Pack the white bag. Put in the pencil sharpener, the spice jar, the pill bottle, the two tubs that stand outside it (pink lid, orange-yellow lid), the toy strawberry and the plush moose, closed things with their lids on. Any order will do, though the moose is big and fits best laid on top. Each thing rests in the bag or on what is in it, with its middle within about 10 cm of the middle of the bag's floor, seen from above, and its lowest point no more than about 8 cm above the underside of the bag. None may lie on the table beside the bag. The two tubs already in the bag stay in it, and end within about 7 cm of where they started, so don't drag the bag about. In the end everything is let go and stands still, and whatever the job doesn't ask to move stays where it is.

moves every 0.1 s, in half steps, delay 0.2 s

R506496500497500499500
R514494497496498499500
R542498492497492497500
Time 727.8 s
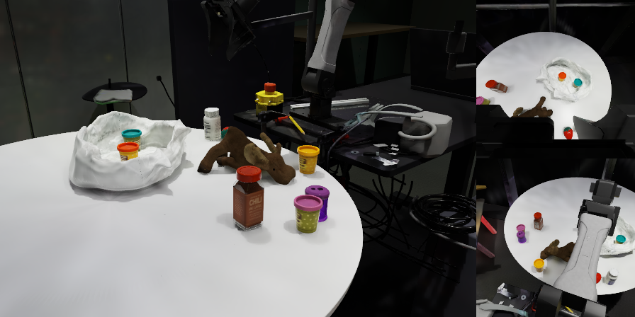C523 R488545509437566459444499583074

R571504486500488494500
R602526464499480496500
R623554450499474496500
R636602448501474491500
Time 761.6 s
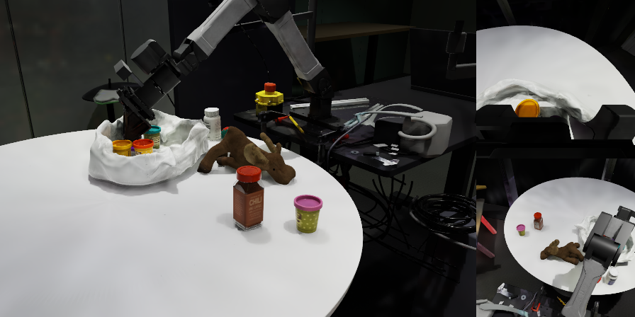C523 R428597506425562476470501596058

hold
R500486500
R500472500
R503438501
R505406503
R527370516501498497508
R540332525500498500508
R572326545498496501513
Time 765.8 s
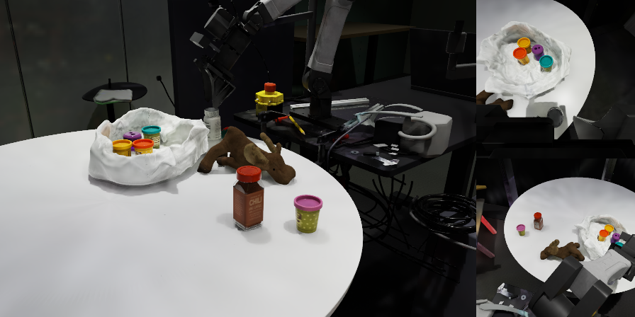C523 R479586543440577478467501594074

R498526494
R500522494
R503522495
R504524494
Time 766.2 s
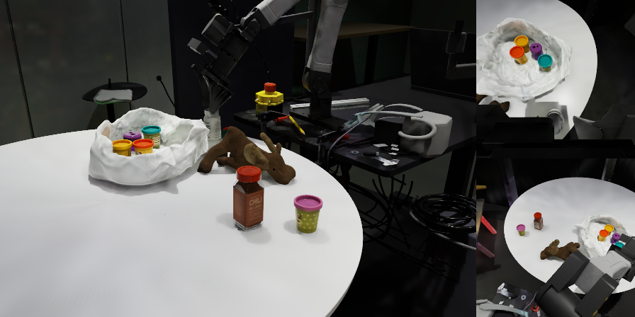C523 R478588542439576478467501594074

R504524494
R504524494
R505520496
R501510497
hold
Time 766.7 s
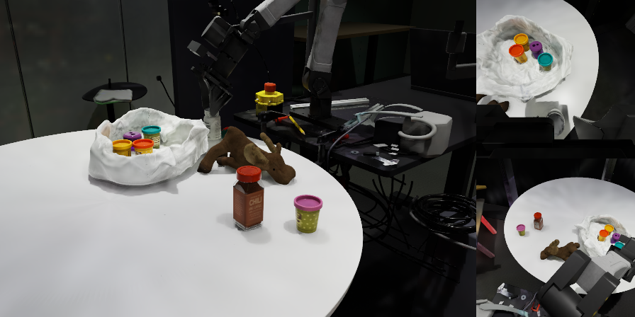C523 R479590542441577478467502594074

hold
hold
hold
hold
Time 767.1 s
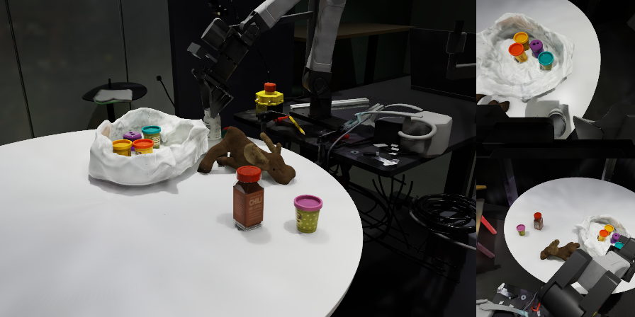C523 R479590541440577477467502594074

hold
R501500502502500499460
R500500500502500499460
R500500500502500499460
R500500500500500500461
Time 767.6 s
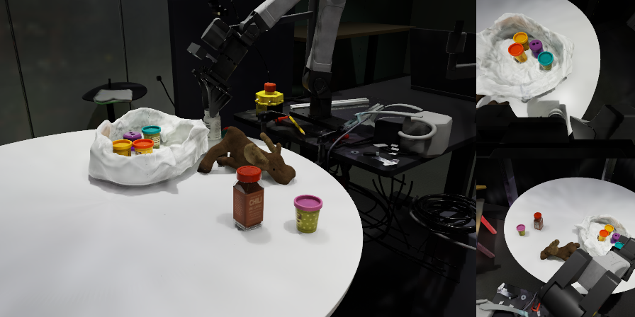C523 R479590542440577478467502595039

R503500501500500500464
R503500501500500500464
R503500501500500500464
R500486500
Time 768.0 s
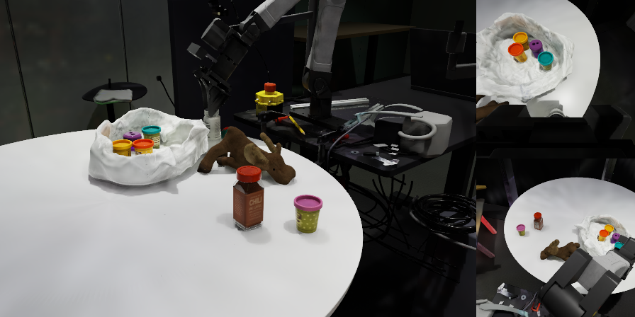C523 R479590541440577478467502595036

R498470501499500503490
R497440499499498504490
R496410495498498507490
R483374476497496509490
R469352458498492511490
R452352421497484509490
R447366400497480505490
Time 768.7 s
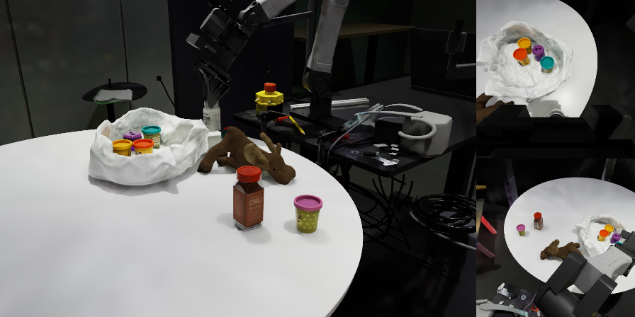C523 R476578539439576477465501594036

R441412381499476498490
R439454377501476491490
R439486377503476491490
R433492377502476493490
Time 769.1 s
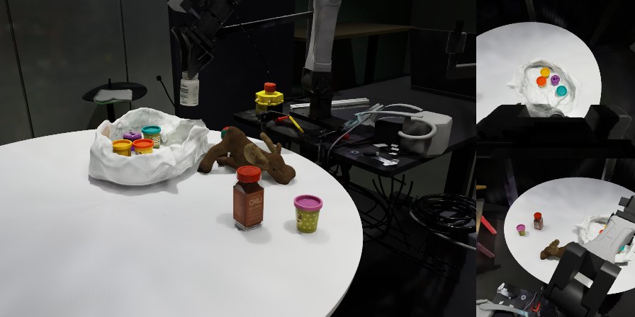C523 R464560519439571466452500588036

R429488376501474496490
R423480372500472500490
R426478375498472501490
R434480379500470500490
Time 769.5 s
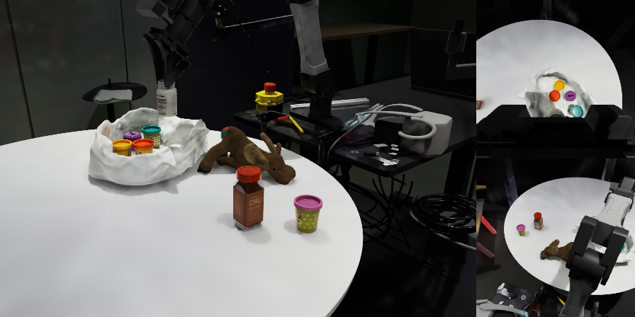C523 R451562497446574460441501581036

R452494400499472498490
R466510423501476497490
R482544453502482499490
R480568467499486503490
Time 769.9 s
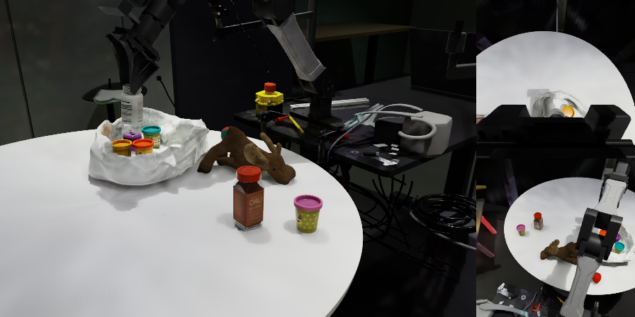C523 R438561478449572453433500574036

R489590480501490502490
R488604483501492502490
R491598486501492502490
R491586486501492502490
